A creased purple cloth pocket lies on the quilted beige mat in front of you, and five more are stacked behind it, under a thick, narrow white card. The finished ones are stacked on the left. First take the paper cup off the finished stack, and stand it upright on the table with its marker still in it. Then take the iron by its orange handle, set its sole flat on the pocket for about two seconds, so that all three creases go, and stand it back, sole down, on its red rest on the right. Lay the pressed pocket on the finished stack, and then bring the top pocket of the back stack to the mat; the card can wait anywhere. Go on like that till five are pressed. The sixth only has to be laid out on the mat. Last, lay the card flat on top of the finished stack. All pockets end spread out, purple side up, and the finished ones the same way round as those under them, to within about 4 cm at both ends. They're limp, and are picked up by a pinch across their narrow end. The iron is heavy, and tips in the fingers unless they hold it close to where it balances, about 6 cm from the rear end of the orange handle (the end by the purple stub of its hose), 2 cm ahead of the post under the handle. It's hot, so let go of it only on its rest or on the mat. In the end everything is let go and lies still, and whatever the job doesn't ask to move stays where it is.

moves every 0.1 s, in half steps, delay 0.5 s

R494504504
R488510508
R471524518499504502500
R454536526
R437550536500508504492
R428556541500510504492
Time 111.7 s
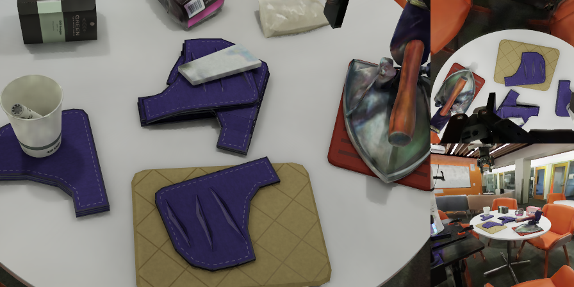C553 R543599359502600501404502472088e549518239

R433554541498510504494
R432554543498510504496
R431554545498510504500
R430550546500510504500
R427550549498512506495
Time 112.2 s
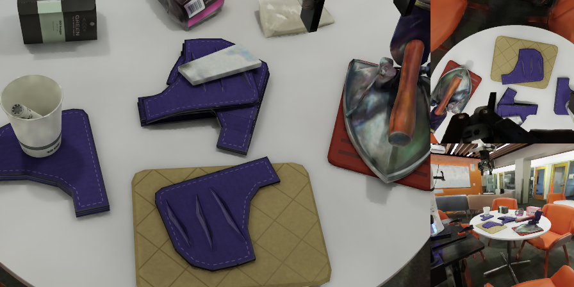C553 R536605363501600502404501473079e548518244

R424550550498512506495
R426548551498512506500
R425550553498510506500
R425550553498510506500
R425550553498510506500
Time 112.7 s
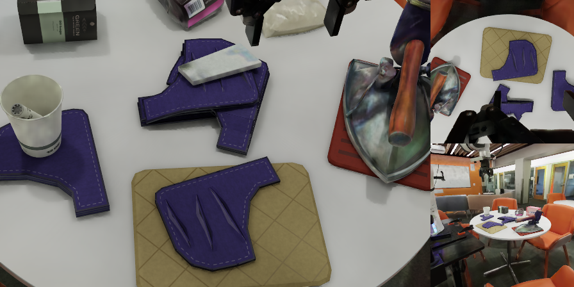C553 R525616370499600502403500477075e546517254

R425550553498512506491
R423552554498512506491
R425552553498512506493
R423552554498512506500
R423554554498512506500
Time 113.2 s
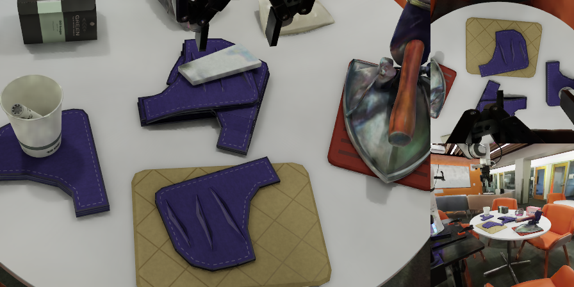C553 R513626377497600501402497482070e543518267

R424552552498510506500
R423554554498510504491
R423554554498510504491
R425552555498510504494
R426554556498510504496
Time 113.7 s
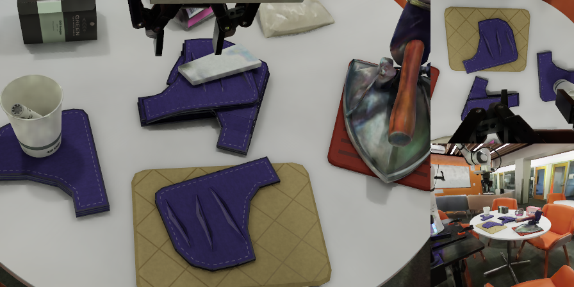C553 R500636385495600501401495487061e539522280

R426556558498512504500
R428554556498512504500
R426556558499510502496
R426558558499510502500
R428556556499510502500
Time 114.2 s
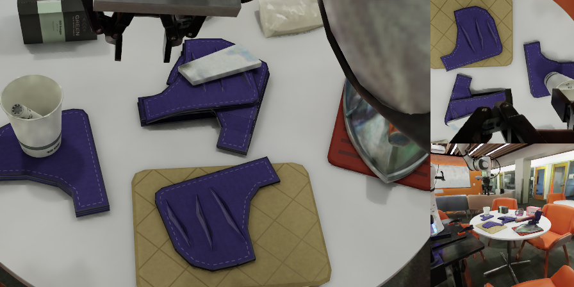C553 R488646392492600501401492492052e534528293

R431562555499510502495
R435566557499510502495
R437566556499510502500
R443572552500508500500
R450572546500508500500
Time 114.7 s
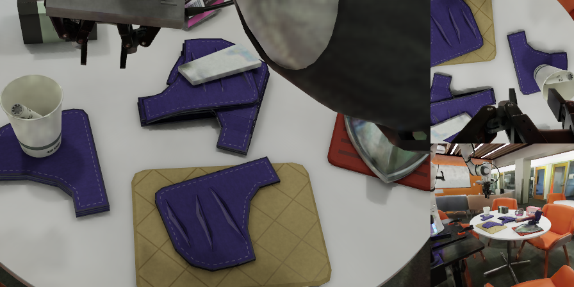C553 R475657399490599500401490498043e529536304

R459568541501506498500
R472550536501506498500
R480542531
R488534528
R491530522
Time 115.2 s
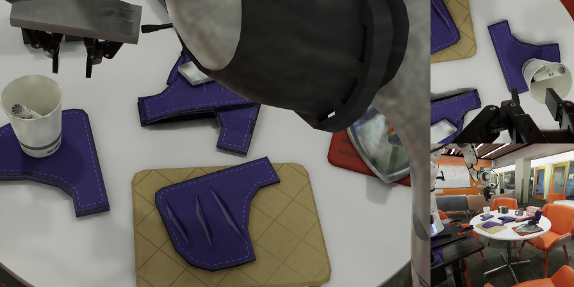C553 R465669405487599499401487502038e523547313

R493526521
R494524519
R495520517
R497520516
R498520514
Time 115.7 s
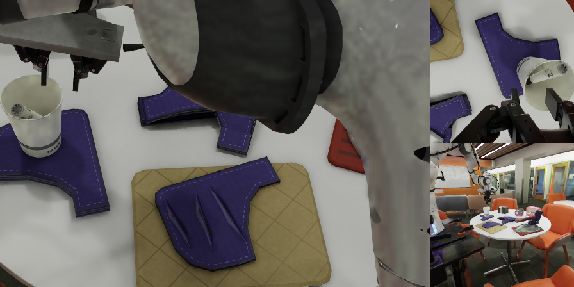C553 R461678408486599499401487504038e520555318

R498518514
R501512513
R501508513
R501502513
R501500513
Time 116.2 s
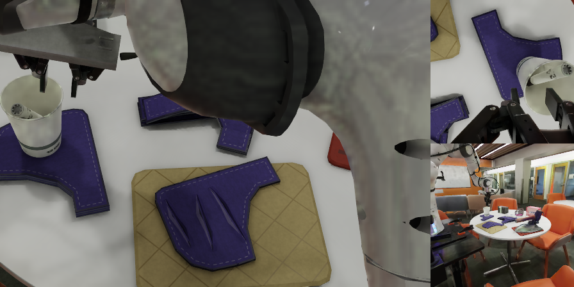C553 R460682409486599499401486504038e519558320

R501500513
R502500512
R501502509
R500502504
hold
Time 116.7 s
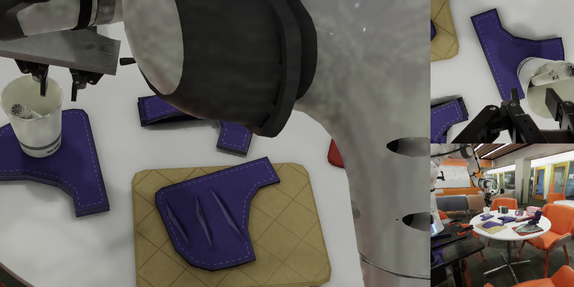C553 R460684409486599499401486504038e519559320

hold
hold
hold
hold
hold
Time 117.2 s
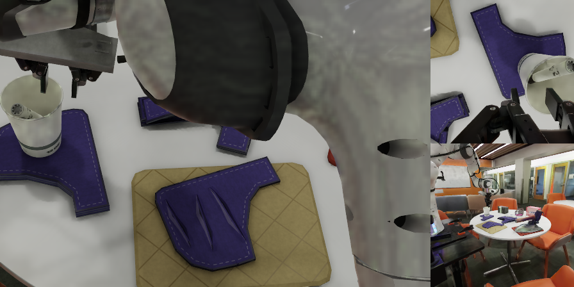C553 R459684410488599501401488505038e518560320

R500504496
R500510496
R498524495
R495538496
R494550498
R495556502
R495546507
R494536508
R493520510
R493508510
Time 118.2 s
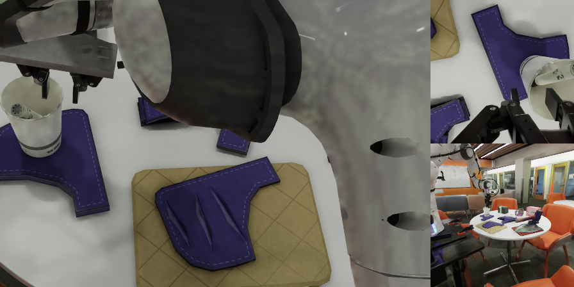C553 R460687409489599499401489505038e518561321

R493502510
R496500509
R497500507504500502462
R498502506504500502462
R498502504502500501465
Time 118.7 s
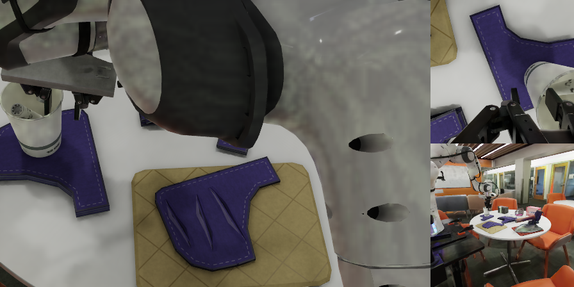C553 R460694409489599498401489505038e517566323

R500502500502500501475
R501500498500500500485
R501500498500500500495
hold
hold
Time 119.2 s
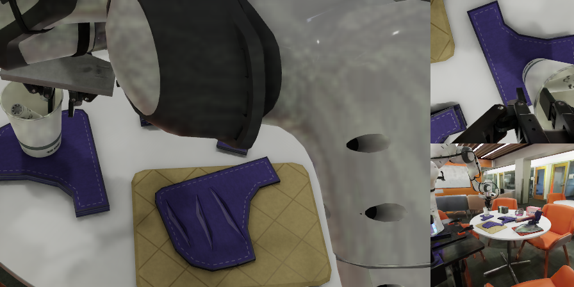C553 R459694410488599500401488505015e516566323

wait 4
R501492498
R501482498
R503464493
R505444487
R513440464
R523444440
R532458414
R537468396
R537476396
R537478392
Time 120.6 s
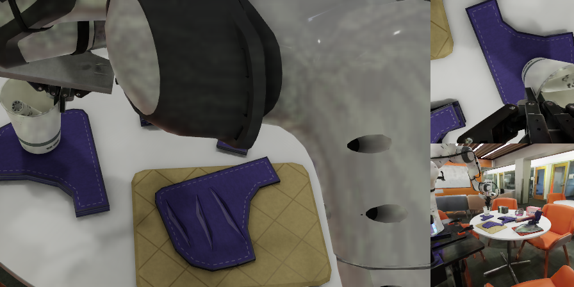C553 R459691411488599501401488505004e517563322

R536476389
R534476389
R533474386
R534474384
R535474387
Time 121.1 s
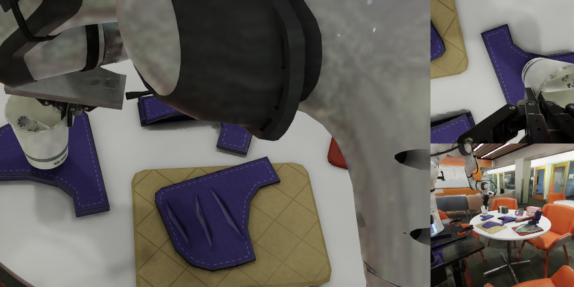C553 R464689400489599501401489504004e519554317

R535474387
R537474387
R533474397
R532486405
R527494416
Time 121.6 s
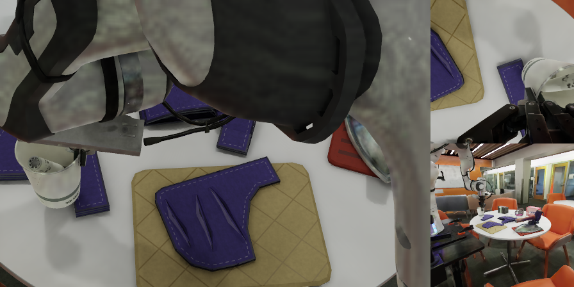C553 R470689381490599501401490504004e521544310

R521496435
R514506452
R508510466
R504514476
R499514482
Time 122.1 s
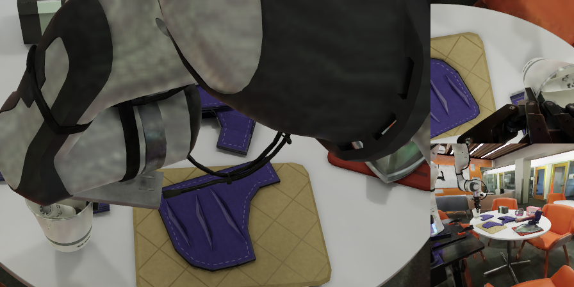C553 R476690365490599500401490504004e523538304

R497516488
R495518491
R493518495
R493514497
R493514497
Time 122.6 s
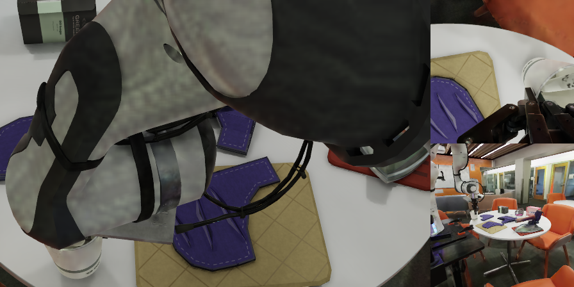C553 R479693359490599501401490504004e523538303

R492514499
R491510501
R490504502
R490500502
R490500502
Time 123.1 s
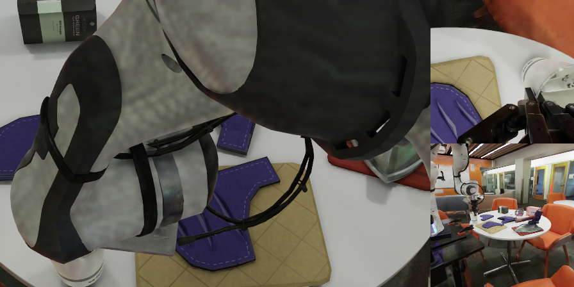C553 R479697358490599501401490505004e523539305

R490500502
R490500502
R490500502
R492500503
R495500502
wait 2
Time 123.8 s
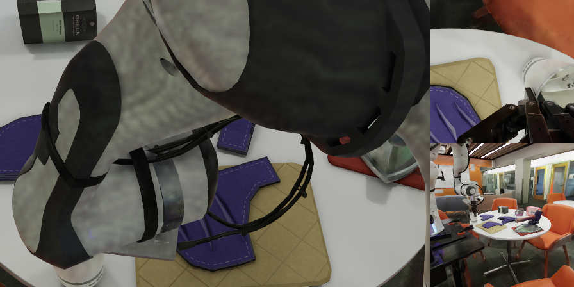C553 R479698357489599501401489505004e522540306

hold
hold
hold
hold
R501498498500500500526
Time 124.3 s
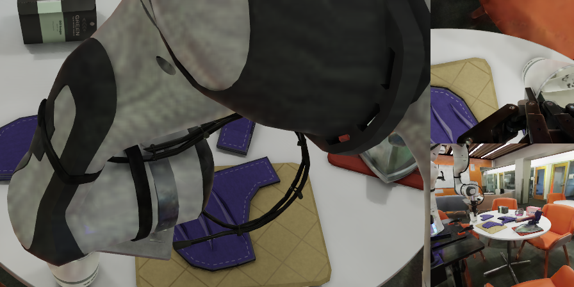C553 R478698358488599500401488505004e522540306

R501498498500500500526
R501498498500500500524
R503496499500500500514
R503496499500500500505
R503496499
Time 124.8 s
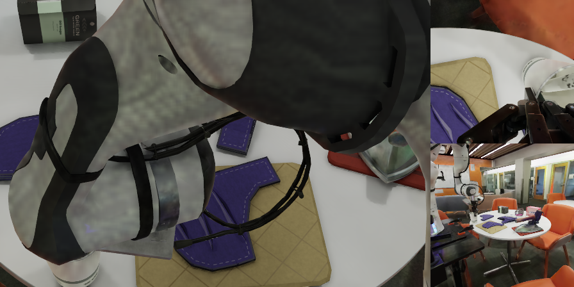C553 R478698358488599500401488505006e523540306

R501488498
R501480498
R501454498
R503432499
R508416497
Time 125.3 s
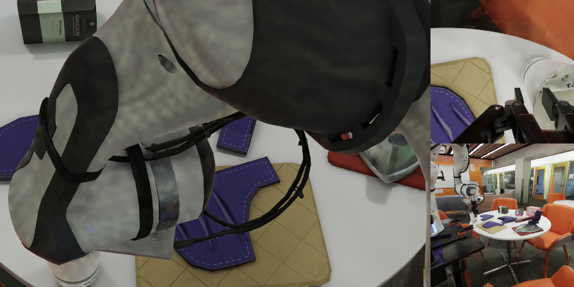C553 R478698358488599500401488505030e523540306

R514408493
R532422496
R549442503
R569466516497502497500
R582482526496504494500
R572492524495504496500
R574494529496504494507
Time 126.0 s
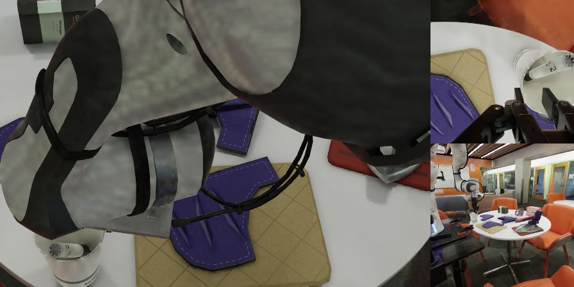C553 R477687361487599502401487505030e526535301

R576494536496504494507
R578494542496504494505
R582494548496504494500
R583496550495504496500
R581498550495502496500
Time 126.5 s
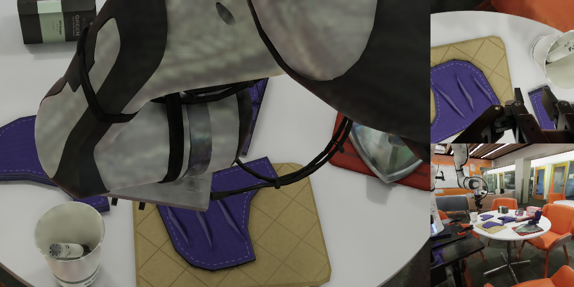C553 R489684366488599502401488507032e531532299

R580502551495502496506
R581506554495504496506
R578508553496504494505
R579510555496504494500
R581510556496502494500
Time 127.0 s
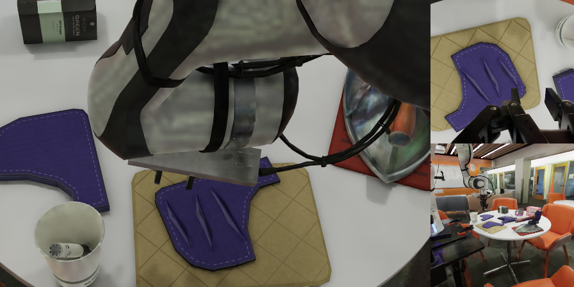C553 R504682375490599502401489511037e536532301

R580510553496502494500
R583510555496502494506
R585510556496502494506
R583510555496502494500
R584510557494502493500
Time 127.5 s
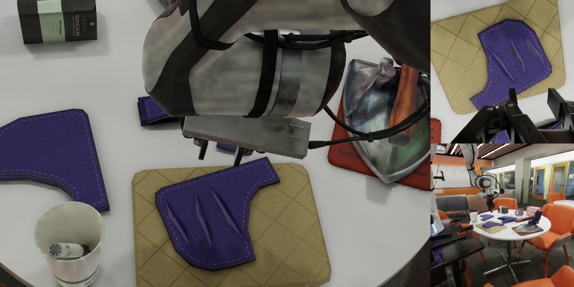C553 R518682384491600502401491514043e540534304

R584510557494502493500
R582510557494502493500
R584510557494502493506
R588510559494502493506
R586512558494502493500
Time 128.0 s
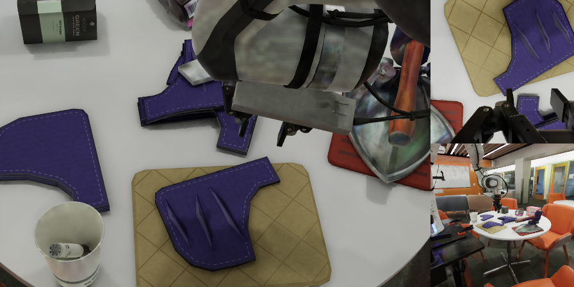C553 R532682393492600502402491517049e544537308

R588512559497502492500
R588512559495502491500
R585512556495502491500
R587512556495502491506
R588512559495502491506
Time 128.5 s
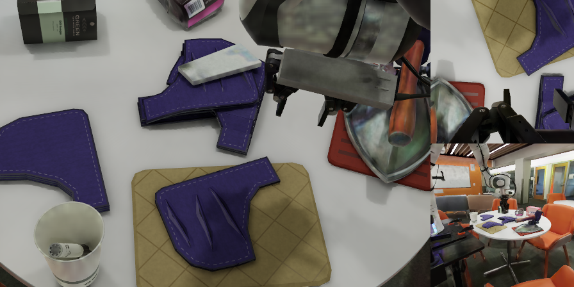C553 R548682404493600502402493520056e549542313

R589512557494502493500
R590512560494502493500
R592512561495504491500
R588512559495504491500
R588514559495502491506
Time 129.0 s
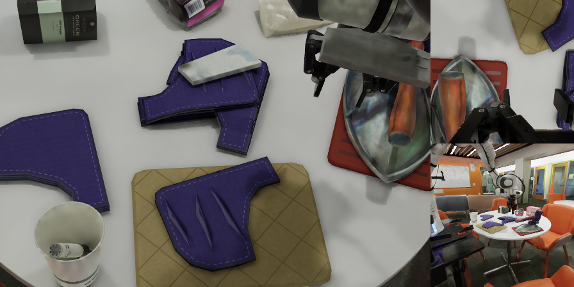C553 R562683413494600502403494523062e554547318

R582514557495502491506
R578514553495502491500
R563512542495500491500
R552512535495500491500
R546510530495500491500
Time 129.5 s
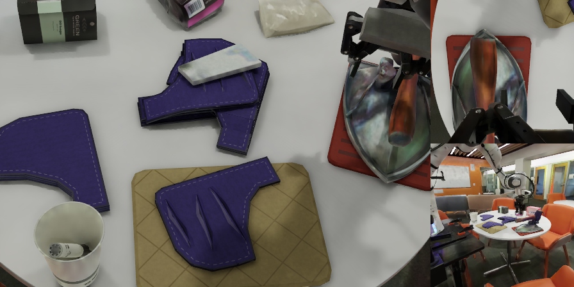C553 R577683423495600502404495527063e558555322

R541510526495500491500
R538508523495500491500
R533508519494498493500
R531508515494498493500
R531508513494498493500
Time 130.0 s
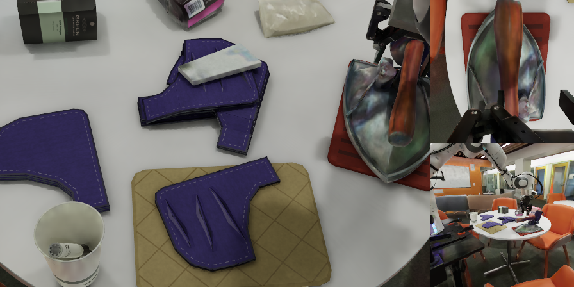C553 R586684429496600502404496529068e562562326

R529508512495500491500
R528508512495500491500
R523508508495498491500
R520506504492498492500
R516506503492498492500
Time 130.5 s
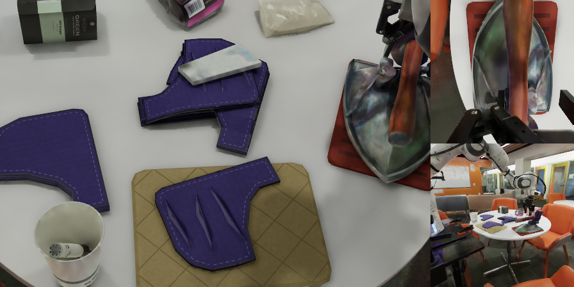C553 R591684433496600502404496529068e564566327

R515504500495498491500
R515506500495498491500
R515506500495498491500
R511506500494500493500
R506504501496500494500
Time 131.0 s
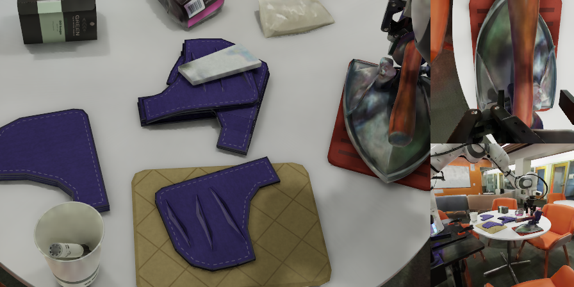C553 R592684434496600502405496530068e565569328

hold
hold
hold
hold
hold
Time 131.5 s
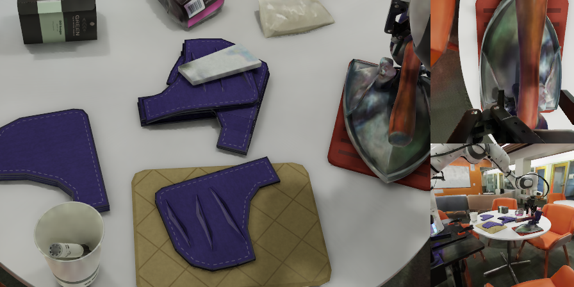C553 R594685434499600500404499528068e565570329

hold
hold
hold
hold
R498504499
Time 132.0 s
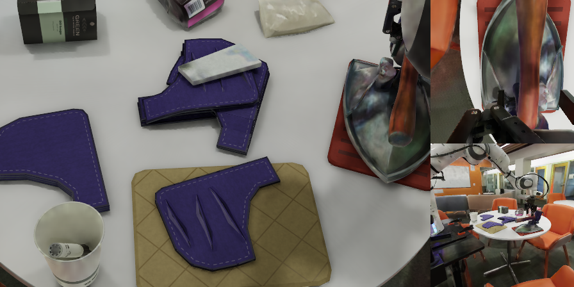C553 R594685435500600499404501528068e564571329

R498508499
R496524498
R496538498
R496550498
R497556503
R498546510
R498536514506500501500
R499522517506500501500
R499510517506500501500
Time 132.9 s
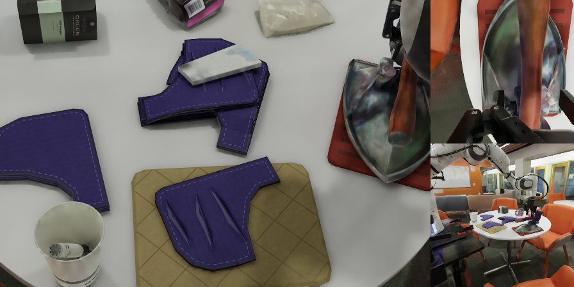C553 R594688433500600497404501529068e564572330

R499504517506500501500
R499504517506500501500
R498504514506500501460
R498506514506500501460
R497506512506500502460
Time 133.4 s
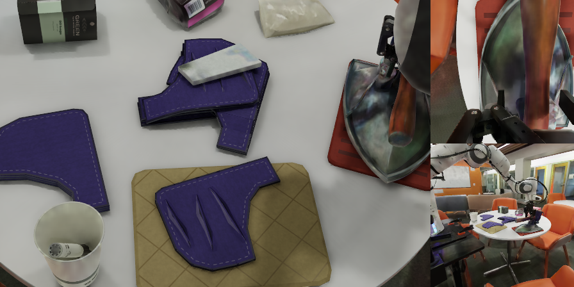C553 R594694432500600497404501528068e564575331

R496504509504500502460
R496502505502500501460
R498500504501500503466
R501500503502500501469
R501500503502500501469
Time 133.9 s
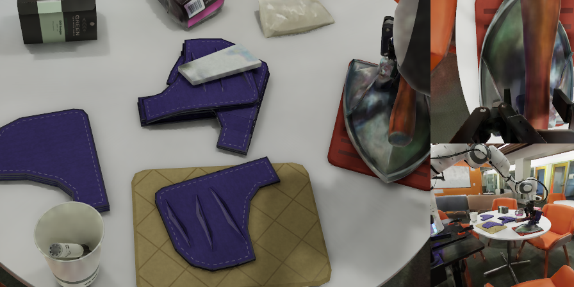C553 R594694433501600498404501528049e564576331

R501500503502500501469
hold
hold
hold
hold
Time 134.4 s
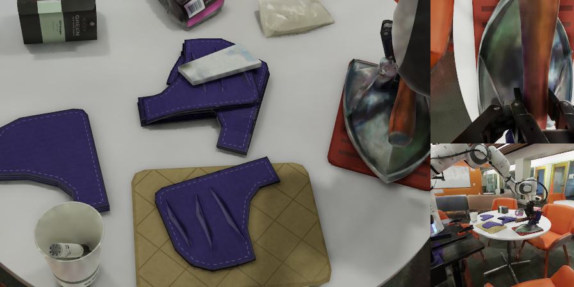C553 R594695434500600499404501528031e564576331

R501494507
R502486512504500502490
R505466524507500499490
R509446536512500498490
R510420539512500498490
R510392539512500498490
R504366528510498498490
R496344516507498499490
R491356505
R473366482
R455380457
R432400434
R418410422
R419416424
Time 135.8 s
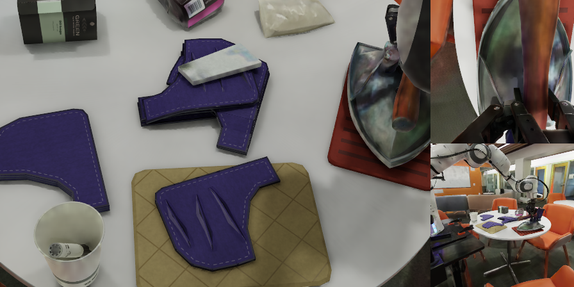C553 R595687440501600505404500529031e564574330

R417418419
R420418416
R425416416501502498490
R424416413
R424414413
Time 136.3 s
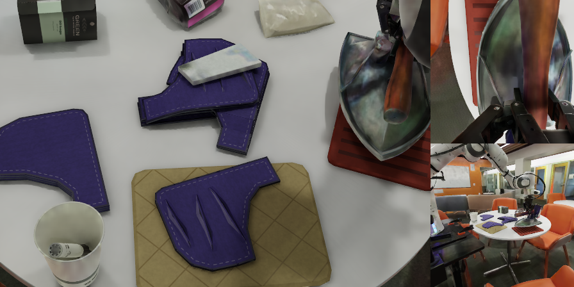C553 R586683434500600504404499527031e561565327

R426416414
R426416414
R424418413501502498490
R429418416
R429418418
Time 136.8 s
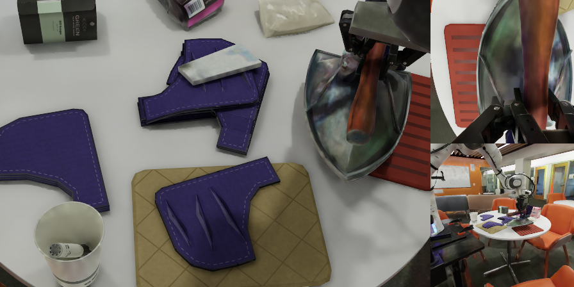C553 R571684424500600503404499528031e555555323

R429418418
R432420419
R430420418
R429422418
R432422419
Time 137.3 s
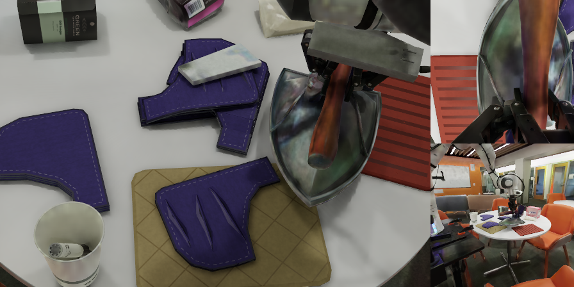C553 R557684413499600502404498528031e549547318

R432422419
R432422419
R435422423504500500490
R433424422
R433424422
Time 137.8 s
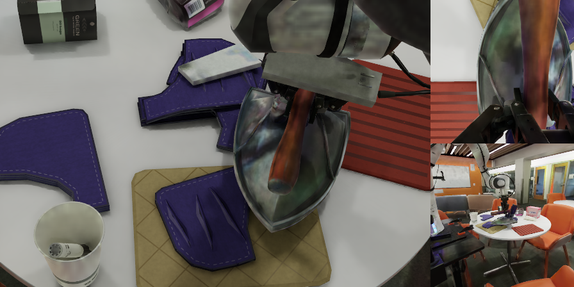C553 R544684403499600501404499528031e544542313

R436426425
R434428424505502498490
R432428424505502498490
R447428436505500498490
R459440443507500499490
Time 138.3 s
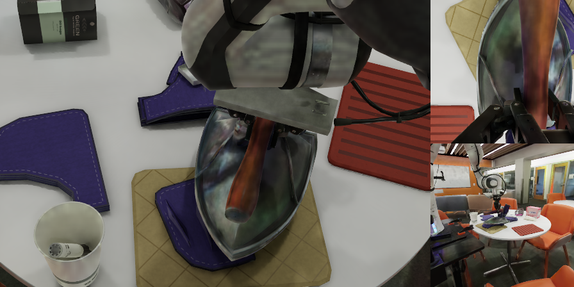C553 R528684390498600501404498528031e539537307

R468452452507500499490
R483472464507500499490
R492488473505500498490
R500502485
R502508494
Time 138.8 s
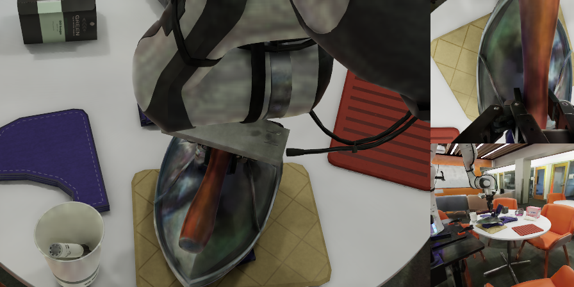C553 R514684379498600500404498528031e535534303

R504498500505500498490
R504492502
R504482506503500497490
R507482505
R507488505502500496490
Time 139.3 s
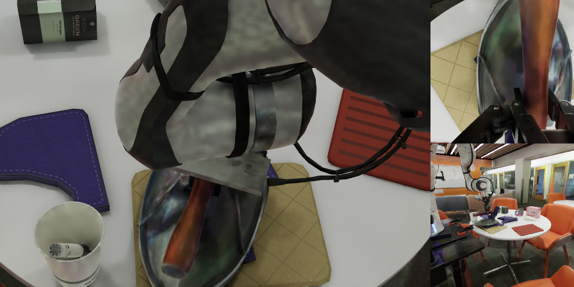C553 R512691374498600501404498529031e533535304

R509494504
R509494504500500496490
R509500504
R510506502
R512510503497500497490
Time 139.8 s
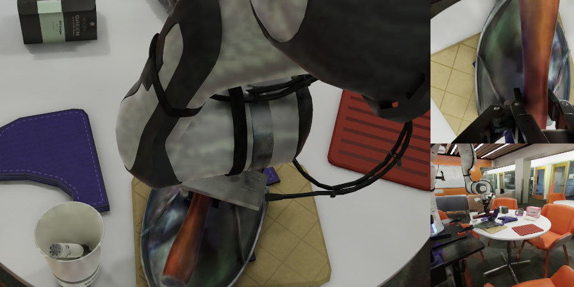C553 R512694374498600501404498529031e532538307

R512510503
R512510503
R512510503
R512510503
R512510503
R512510503
R512510503
R512510503
R512510503
R512510503
R512510503
R512510503
R512510503
R508504508
R503498512500500496490
R498478521503500497490
R492460529
R493430527505500498490
R495398522
R509380519
R522364516
R548370525
R572382535
R567402526
R575418532
R577428535
